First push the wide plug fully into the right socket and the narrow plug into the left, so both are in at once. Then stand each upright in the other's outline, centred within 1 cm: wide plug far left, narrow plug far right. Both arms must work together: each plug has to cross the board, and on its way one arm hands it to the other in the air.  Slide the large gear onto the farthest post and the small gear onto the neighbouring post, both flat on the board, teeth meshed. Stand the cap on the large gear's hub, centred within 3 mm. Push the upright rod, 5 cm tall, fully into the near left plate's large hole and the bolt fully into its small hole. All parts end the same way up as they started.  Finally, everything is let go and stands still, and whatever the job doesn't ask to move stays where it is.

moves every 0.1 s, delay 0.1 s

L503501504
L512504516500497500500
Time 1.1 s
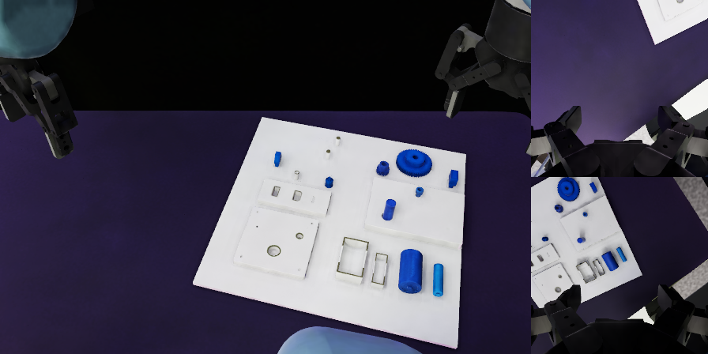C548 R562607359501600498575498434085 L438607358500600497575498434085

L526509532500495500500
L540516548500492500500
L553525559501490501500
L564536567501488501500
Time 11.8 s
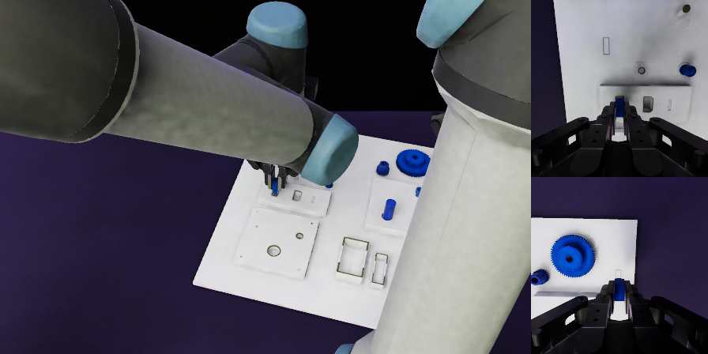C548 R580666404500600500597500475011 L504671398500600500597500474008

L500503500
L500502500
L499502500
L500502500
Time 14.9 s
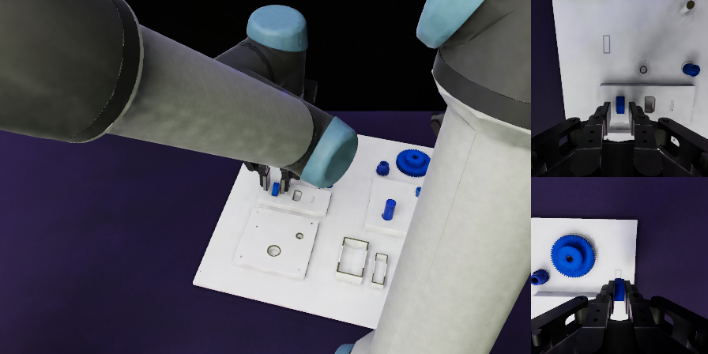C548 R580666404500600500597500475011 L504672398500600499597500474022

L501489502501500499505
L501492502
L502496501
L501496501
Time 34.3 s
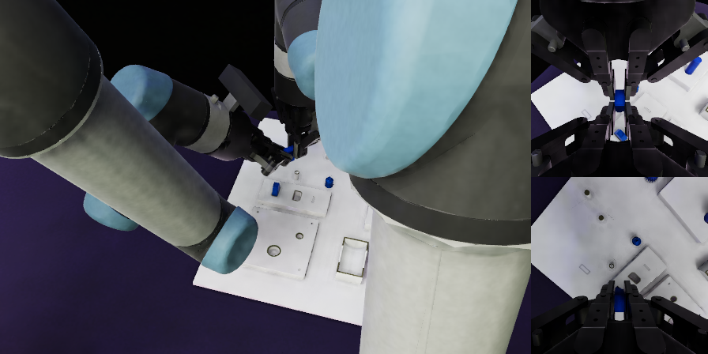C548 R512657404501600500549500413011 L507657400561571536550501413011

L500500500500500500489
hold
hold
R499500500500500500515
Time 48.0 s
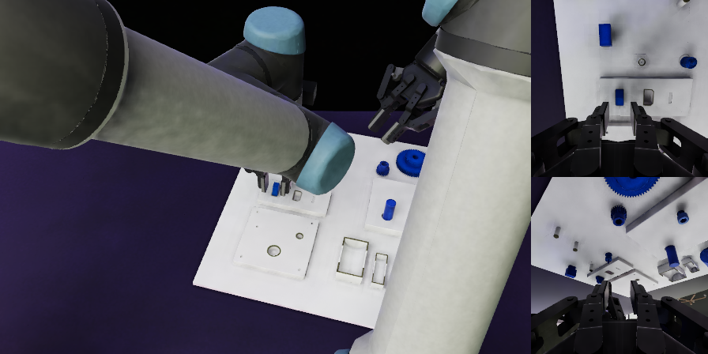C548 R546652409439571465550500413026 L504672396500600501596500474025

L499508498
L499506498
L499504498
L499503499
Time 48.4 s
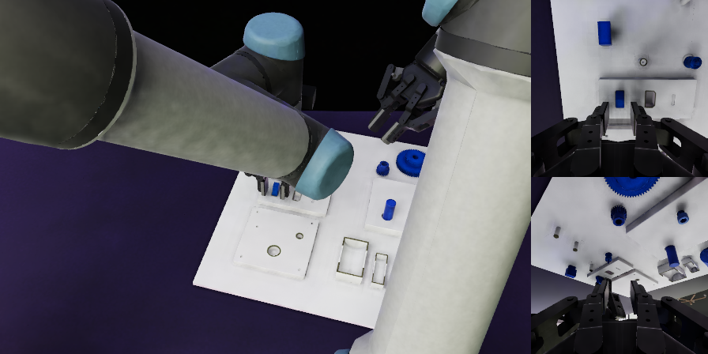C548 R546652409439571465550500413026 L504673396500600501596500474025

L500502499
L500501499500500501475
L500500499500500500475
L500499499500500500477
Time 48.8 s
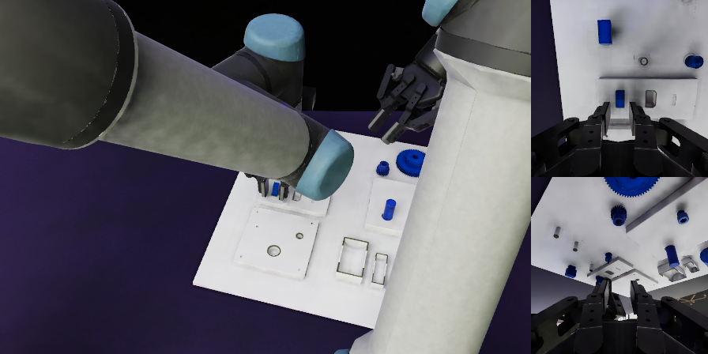C548 R546652409439571465550500413026 L504674396500600500597500474016

L500499500500500500492
L500499500500500500492
L500498500500500500492
L501496500
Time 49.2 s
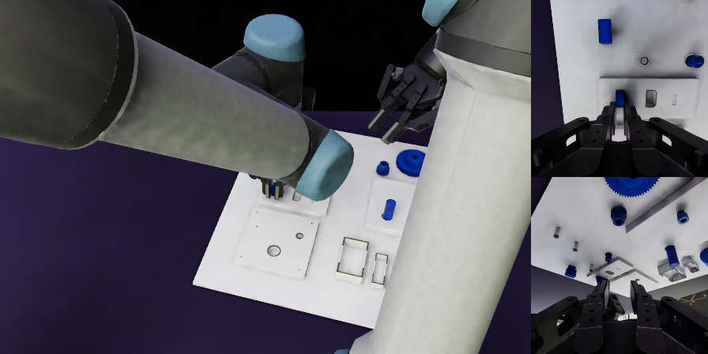C548 R546652409439571465550500413026 L503674396500600500597500474008

L500494500
L501493500
L501491500
L501487501
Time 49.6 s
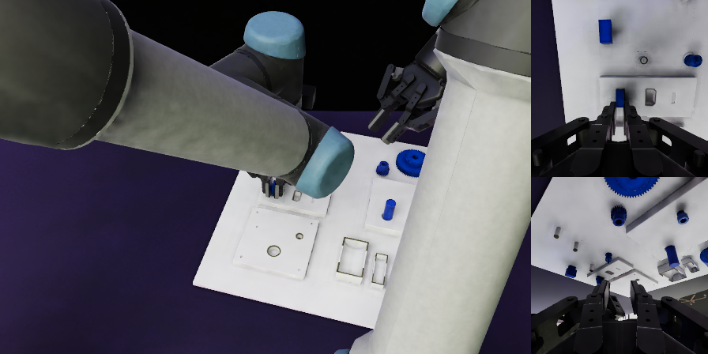C548 R546652409439571465550500413026 L503672395500600500597500474008

L501483501
L501487501
L501493501
L501497501
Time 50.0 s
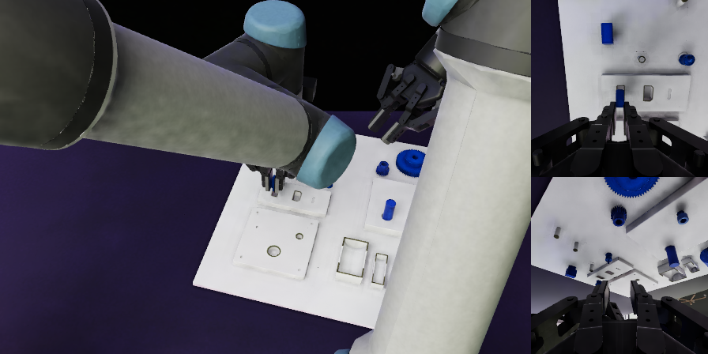C548 R546652409439571465550500413026 L503669395500600500597500474008

L501497501
L501498501
hold
hold
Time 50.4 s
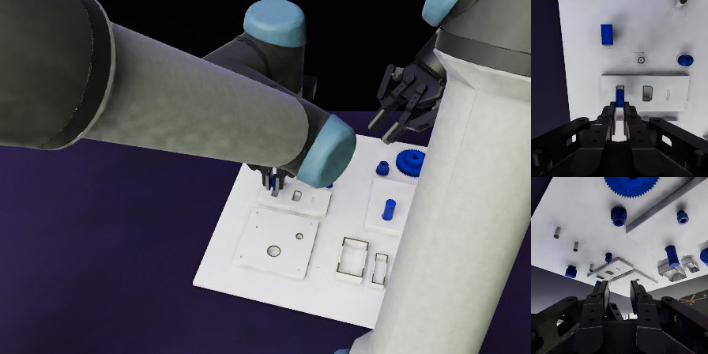C548 R546652409439571465550500413026 L503668395500600500597500474008

hold
L503498501500503500492
L511495502500510500492
L523490504500519500492
L533487505500527500492
L540485504500533500492
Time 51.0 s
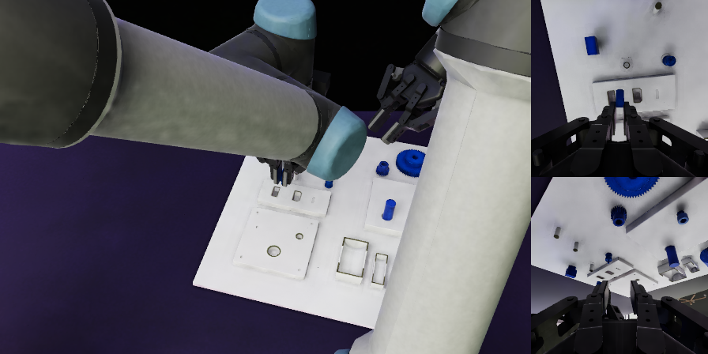C548 R546652409439571465550500413026 L508665397500600501592500460008

L542485503500536501492
L542485501500536501492
L538486500499533501492
L530489499499527501492
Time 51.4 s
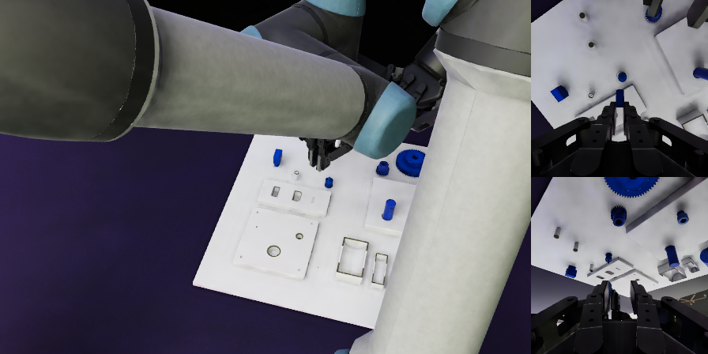C548 R546652409439571465550500413026 L523659399500600501566500425008

L520494499499517501492
L509500499500508501492
L502503499
L500504499
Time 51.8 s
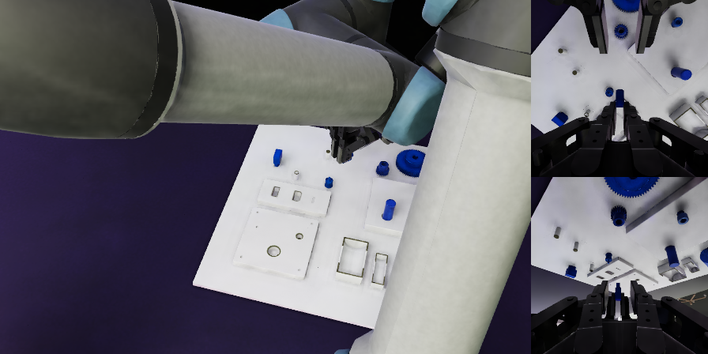C548 R546652409439571465550500413026 L530655399500600501550500413008

L500504498
L500504498
L500504499
L500503499
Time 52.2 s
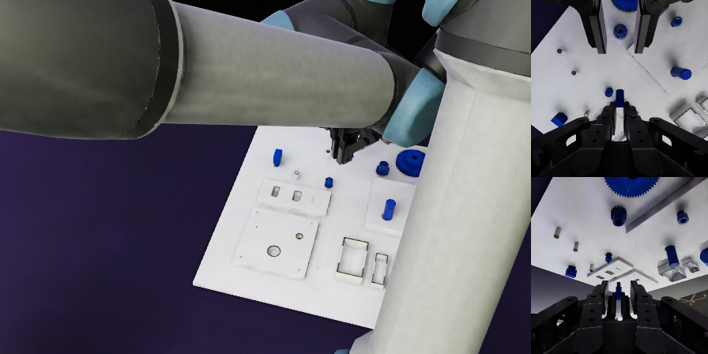C548 R546652409439571465550500413026 L530656399500600501549500413008

L500502500
hold
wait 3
R490504496
R471512486
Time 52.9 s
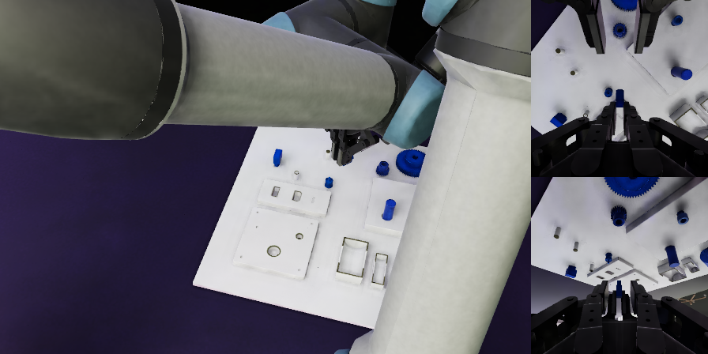C548 R546652408439571465550500413026 L530656399500600500549500413008

R464514481500501501500
R476508487
R492501497
R499498501
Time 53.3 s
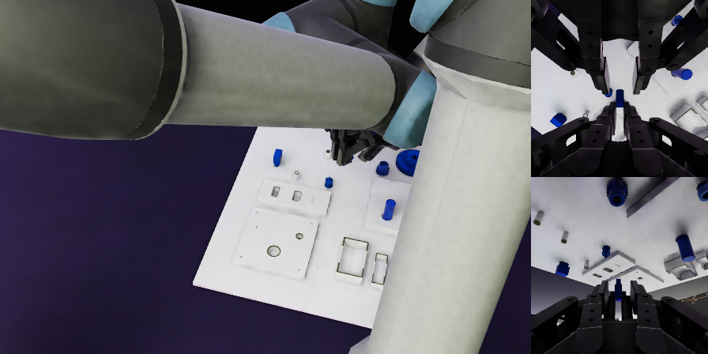C548 R537657403438570465549500413026 L530657399500600500549500413008

R499498501
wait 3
R499499500
R498500499
R498501499
R498502499
R499502499
R498502499
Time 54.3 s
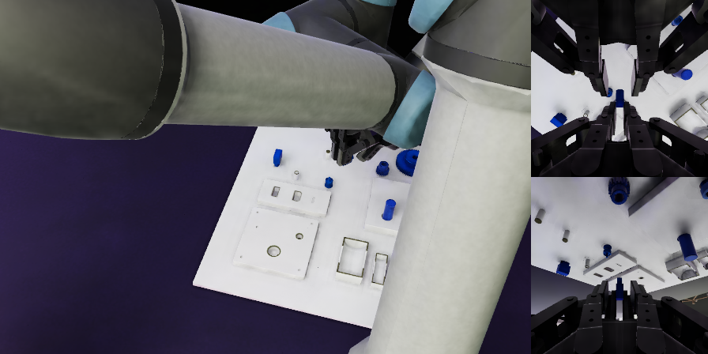C548 R536657403438571465549500413026 L530656399500600500549500413008

R498502499
R497503498
R498503498
R498503498
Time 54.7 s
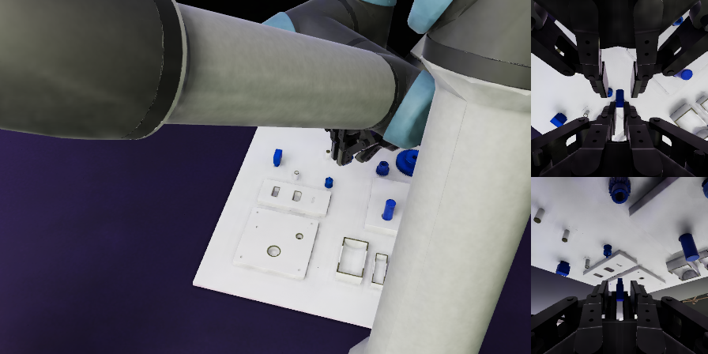C548 R535657403438571465549500413026 L530656399500600500549500413008

hold
hold
R499501499500500500474
R499501499500500500474
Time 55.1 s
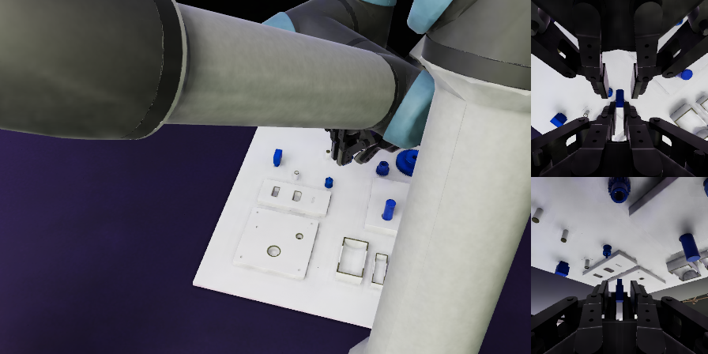C548 R535657403438571465549500413025 L530656399500600500549500413008

R500500500500500500475
R500500500500500500490
R500500500500500500492
R500500500500500500492
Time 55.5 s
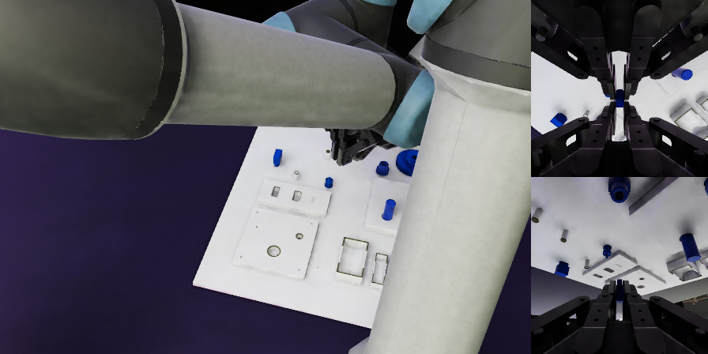C548 R535658403438571465549500413008 L530656399500600500549500413008

R500500500500500500492
hold
L500500500500500500518
L500500499500500500518
L500500499500500500518
L500500500500500500507
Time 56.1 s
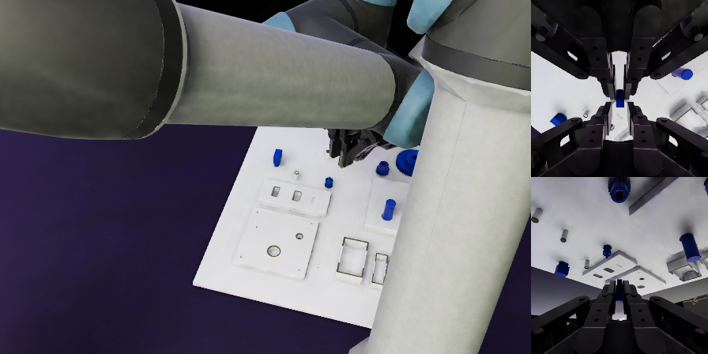C548 R535658403438571465549500413008 L530657399500600500549500413022

L497495498
L495492497
L492489496
L492488496
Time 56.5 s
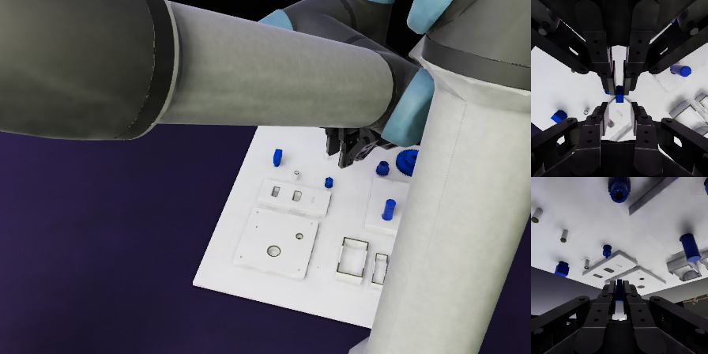C548 R535658403438571465549500413008 L529655398500600500549500413026

L494491497
L497495498
hold
hold
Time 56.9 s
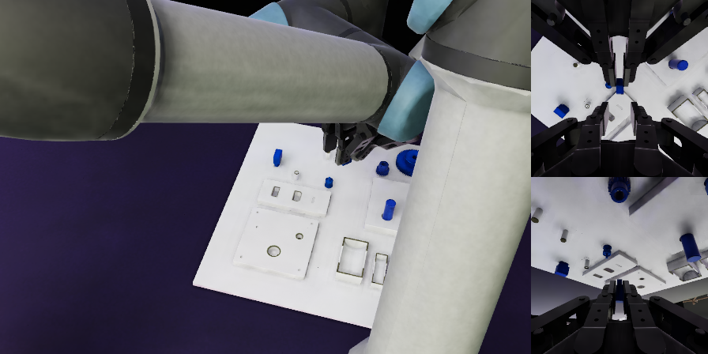C548 R535658403438571465549500413008 L527653398500600500549500413026

L491499507
L471499525
L441498549
L412498566
L391498571
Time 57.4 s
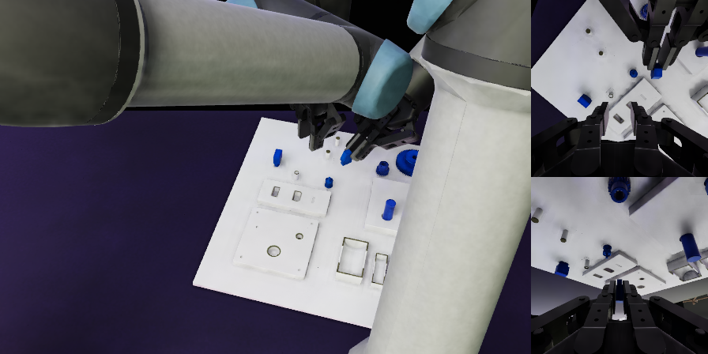C548 R535658403438571465549500413008 L513652408500600500549501413026

L380498566
L383498554
L401499539
L434501522
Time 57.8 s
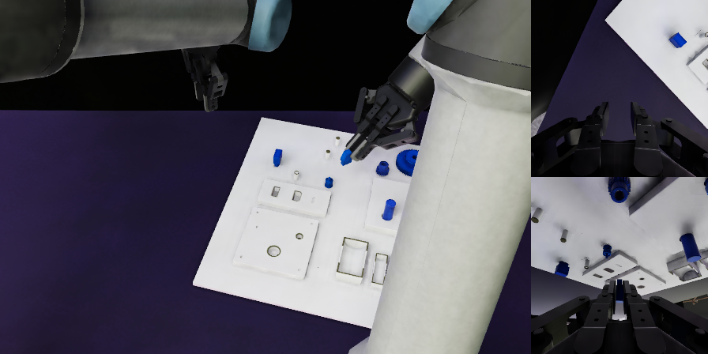C548 R535658403438571465549500413008 L471651428500600501549501413026

L470502510
L493502503
L501502501
L502501501
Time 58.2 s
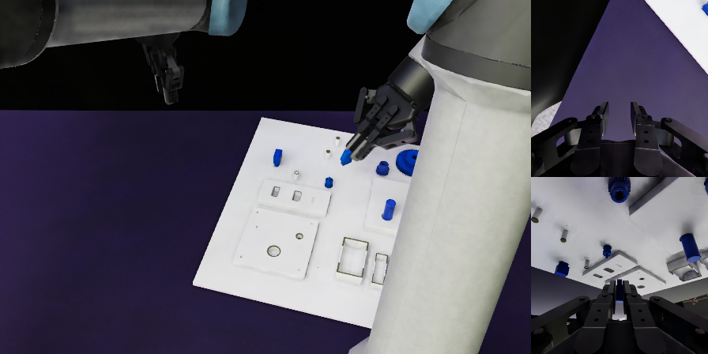C548 R535658403438571465549500413008 L458651432500600500549501413026

L502502501
L501501500
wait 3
R505502500500497499492
R518507501501490498492
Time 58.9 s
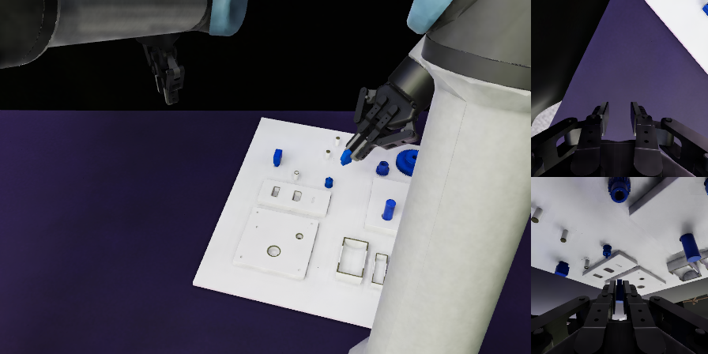C548 R535658403439571465549500413008 L459651432500600500549500413026

R536515503502481497492
R553521504502472496492
R566523505501466497492
R573523505500463498492
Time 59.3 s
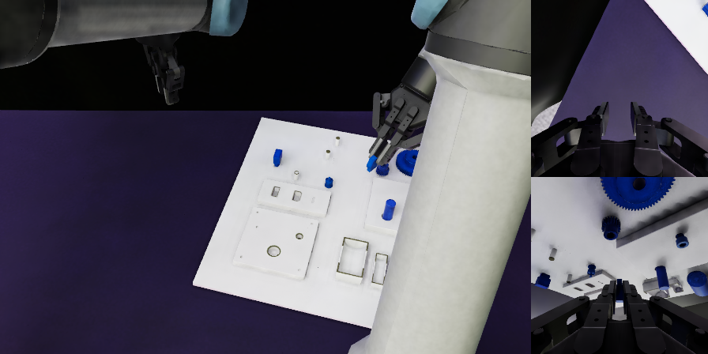C548 R548662404452574453570500428008 L459651432500600500549500413026

R574521505498463501492
R568517505497467502492
R556513505496473503492
R537509503497483502492
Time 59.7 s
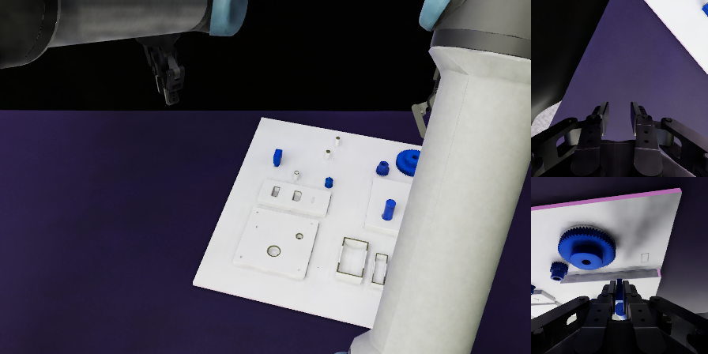C548 R573669407477573435594499465008 L459651432500600500549500413026

R518505501498492501492
R506503500
R502502500
R501502501
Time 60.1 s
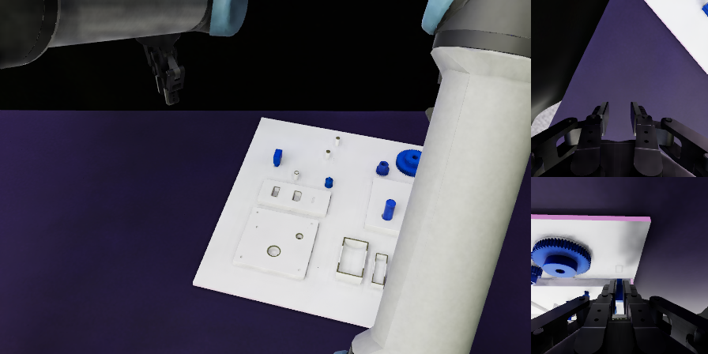C548 R580670408483571431597499476008 L459651432500600500549500413026

R501502501
R501502500
R501502500
hold
hold
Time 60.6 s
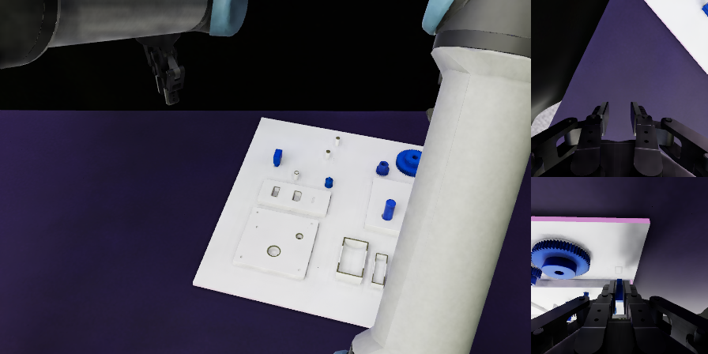C548 R580670408483571431597500476008 L459651432500600500549500413026

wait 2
R500504499
R500508499
R500510499
R500508500
R500506499
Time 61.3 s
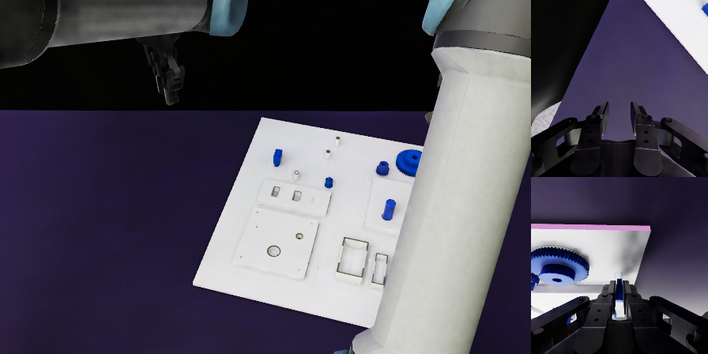C548 R580673408483571431597500476008 L459651432500600500549500413026

R500505499
R500503499
hold
R500501500500500500514
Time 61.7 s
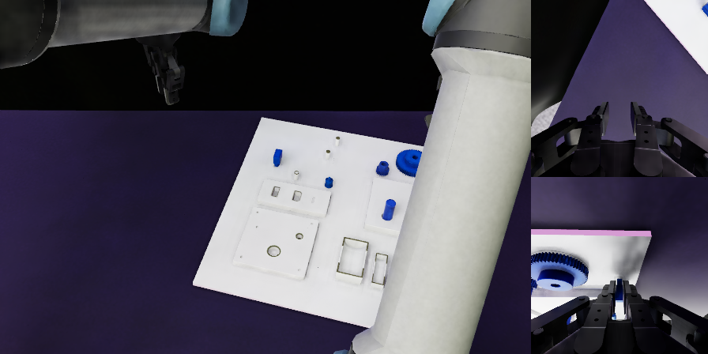C548 R580674408483571431597500476008 L459651432500600500549500413026

R500501500500500500514
R500500500500500500514
R500500500500500500505
hold
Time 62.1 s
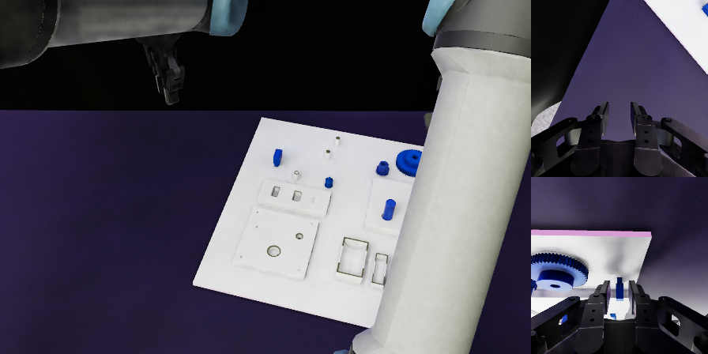C548 R580674408483571431597500476022 L459651432500600500549500413026

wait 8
R500495501
R501489503
R501485504500500500527
R501483505500500500527
R501482504500500500526
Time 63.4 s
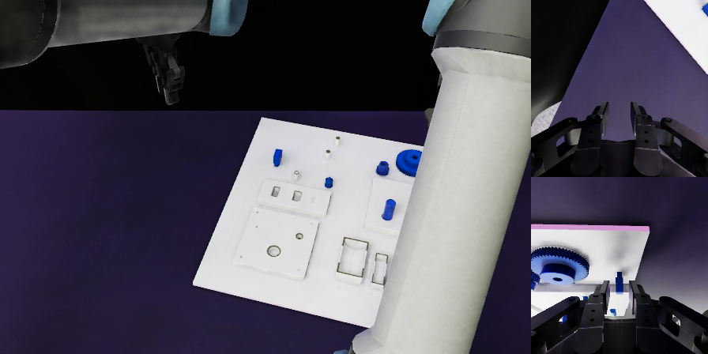C548 R581671408483570431597500476029 L459651432500600500549500413026

R501480504501500500514
R500480503
R500480503
R500480503
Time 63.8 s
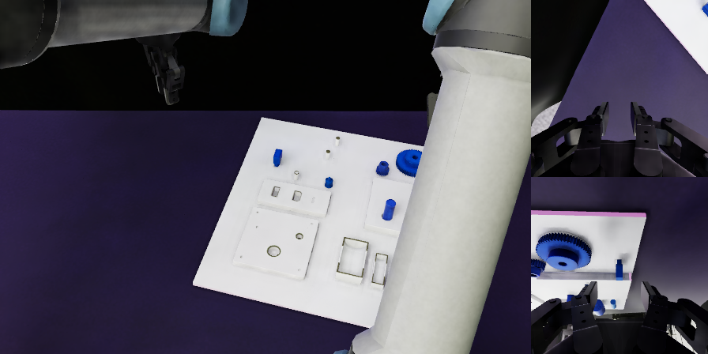C548 R581666409483570431597500476049 L459651432500600500549500413026

R500480503
R500480503
R500480503
R500485503
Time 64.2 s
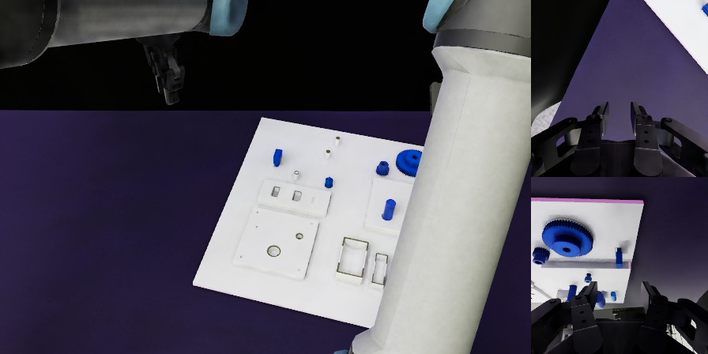C548 R581661409483570431597500476049 L459651432500600500549500413026

R500491502
R500495502
R500495502
R500495502
R499496501
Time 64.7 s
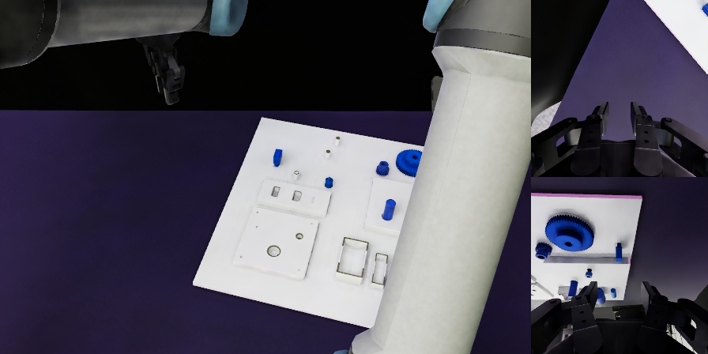C548 R581658410483570431597500476049 L459651432500600500549500413026

R499497501
R499498501
hold
hold
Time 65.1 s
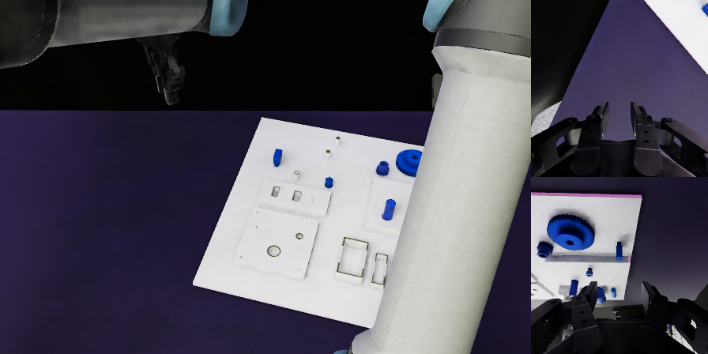C548 R581658410483571431597500476049 L459651432500600500549500413026

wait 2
R500501500
R498504501502501498500
R496508503505502496500
R494513505509503494500
R493516507512504492500
R491518508514505491500
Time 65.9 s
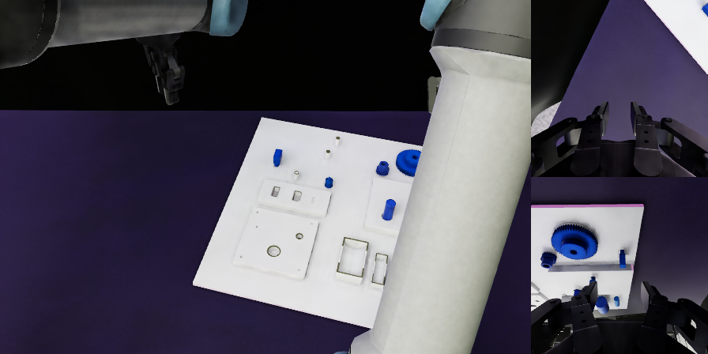C548 R579661411485577438596497473049 L459651432500600500549500413026

R489518508515506490500
R488517508517506491500
R487515507518506491500
R486512507519507491500
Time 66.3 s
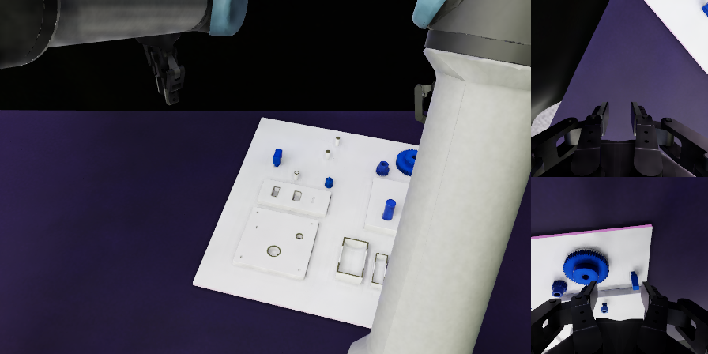C548 R576667414490589456593493465049 L459651432500600500549500413026

R485509505518507492500
R486506504518507493500
R486504502517506494500
R487502501516506495500
